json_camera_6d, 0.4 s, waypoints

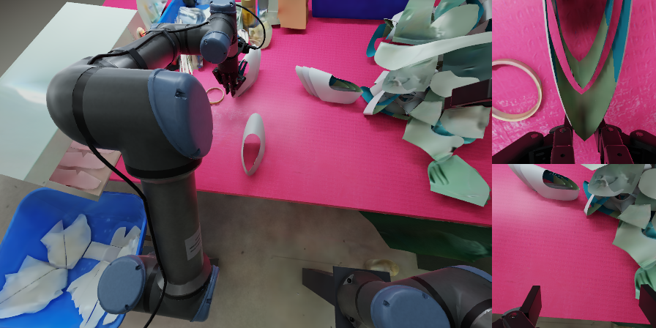R 404 -106 385, 9 -7 99, 100 3 -9, 87. L -62 -291 875, 1 50 87, 89 39 -24, 20. Camera 764, -6 -39 -92
{"right": {"position": [0.404, -0.106, 0.385], "rotation": [0.024, -0.997, -0.077, 0.996, 0.031, -0.089], "gripper": 0.087}, "left": {"position": [-0.062, -0.291, 0.875], "rotation": [0.460, -0.774, 0.436, 0.888, 0.395, -0.236], "gripper": 0.020}}

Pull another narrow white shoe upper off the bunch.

{"right": {"position": [0.404, -0.106, 0.385], "rotation": [0.024, -0.997, -0.077, 0.996, 0.031, -0.089], "gripper": 0.087}, "left": {"position": [-0.080, -0.309, 0.776], "rotation": [0.459, -0.772, 0.440, 0.888, 0.398, -0.228], "gripper": 0.000}}
